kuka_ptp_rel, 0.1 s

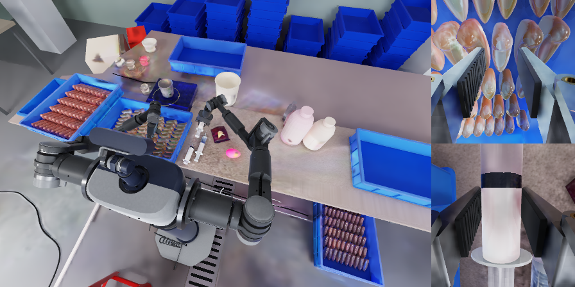R joints -19 93 20 -51 61 71 52, 616 11 64, 27 28 -92, 0 -96 -29, 31. L joints -126 -89 148 -108 -35 143 15, 395 287 95, -8 33 -94, -100 -5 7, 29. Camera -135 -289 1122, 50 13 -85, 26 -96 1

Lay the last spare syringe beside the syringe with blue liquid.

R: PTP_REL {A1 -0.02, A2 0.06, A3 0.29, A4 0.15, A5 -0.08, A6 0.22, A7 0.06}
R: GRIP(25.0)
L: GRIP(29.0)
